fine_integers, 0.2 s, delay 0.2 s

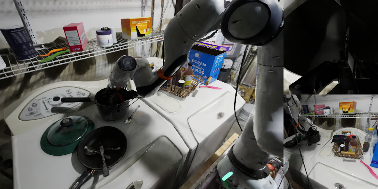R 640 272 81, 60 0 -80, 0 100 0, 12. Camera 13 526 557, 64 -50 -58, -60 -80 3
64032,27180,8113,-2,24928,32,1212

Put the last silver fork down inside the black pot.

63865,27133,8172,-25,24974,-38,2562
